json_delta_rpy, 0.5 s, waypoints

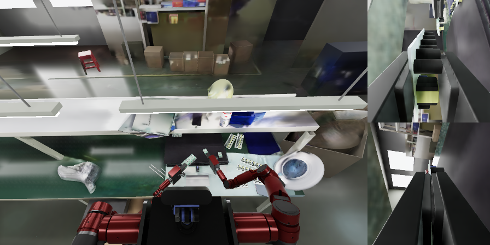R 544 -176 152, 92 38 -11, -4 -18 -98, 1. L 438 12 175, 71 -71 0, 0 0 -100, 16. Camera -117 -2 1258, 68 1 -73, 0 -100 -2

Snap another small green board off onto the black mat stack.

{"right": {"position": {"x": 13.8, "y": -40.1, "z": -54.0}, "rotation": {"roll": 4.5, "pitch": 11.6, "yaw": -18.2}, "grip": 0.00}, "left": {"position": {"x": -0.2, "y": 0.2, "z": -0.9}, "rotation": {"roll": -0.1, "pitch": 0.1, "yaw": 0.0}, "grip": 0.00}}
